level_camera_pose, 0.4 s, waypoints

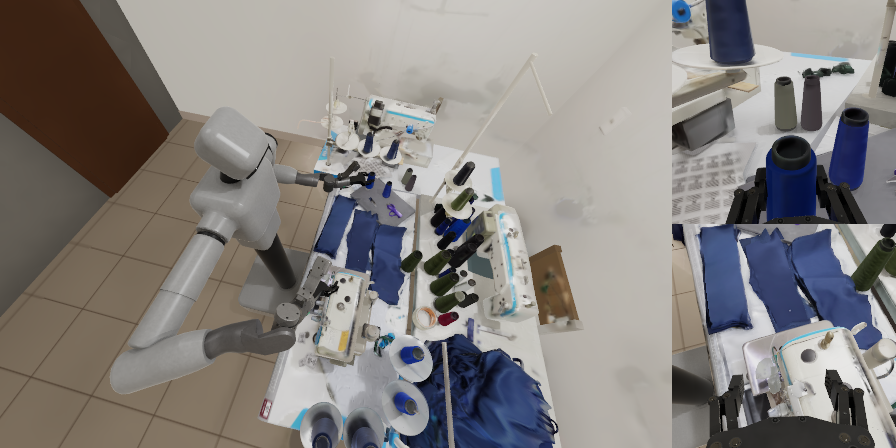R -33 773 251, 35 68 65, 88 0 -47, 72. L 202 1009 915, 94 14 31, 31 0 -95, 40. Camera 1129, 0 86 52, 100 0 0
R492693313535568565588500453072 L551752479594514531531500405040

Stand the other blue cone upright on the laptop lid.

L552752475595514529529499404000
